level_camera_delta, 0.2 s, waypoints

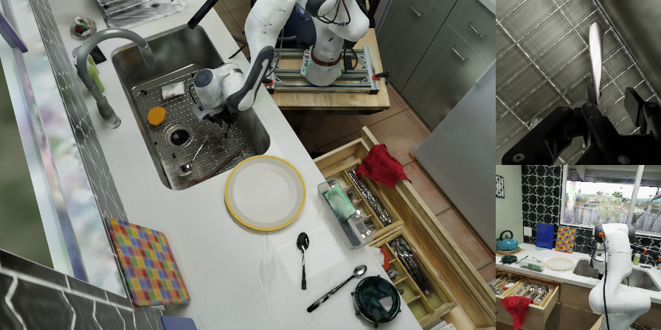R -92 1295 838, 16 98 10, 97 -14 -20, 35. Camera 1382, 0 89 45, 100 0 0

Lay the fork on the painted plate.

R495528497500499503501
